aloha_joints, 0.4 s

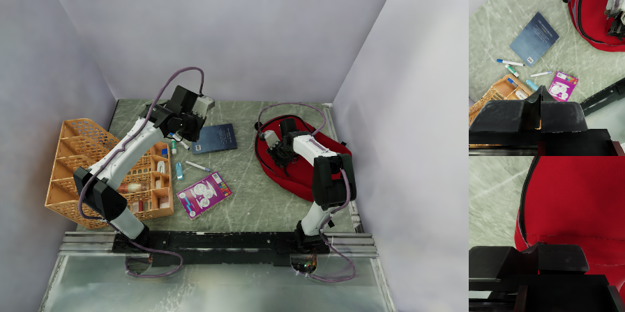R joints 9 99 63 -38 -12 -37, 328 -236 48, 23 24 -94, 74 -68 0, 2. L joints -33 93 96 -57 0 1, 331 98 246, 50 -33 -80, -55 -83 0, 0. Camera -185 -18 960, 52 -2 -85, 0 -100 3
[-0.578, 1.625, 1.681, -0.992, 0.007, 0.024, 0.00, 0.159, 1.732, 1.107, -0.670, -0.208, -0.641, 0.02]

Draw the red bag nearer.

[-0.578, 1.625, 1.681, -0.992, 0.007, 0.024, 0.00, 0.137, 1.516, 0.877, -0.684, -0.280, -0.837, 0.00]
